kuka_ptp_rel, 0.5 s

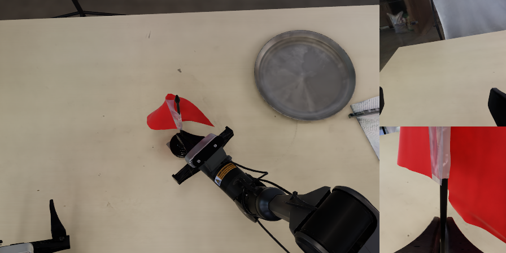R joints 43 120 -41 4 -54 0, 346 28 86, 71 62 -33, 66 -75 0, 4. L joints 8 -1 -1 7 19 7, 176 329 192, 95 19 -23, 13 -96 -25, 100. Camera 85 20 903, 33 -1 -94, -3 -100 0

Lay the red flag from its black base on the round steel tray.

R: PTP_REL {A1 -0.34, A2 -7.76, A3 -0.68, A4 0.74, A5 9.40, A6 -0.48}
R: GRIP(0.0)
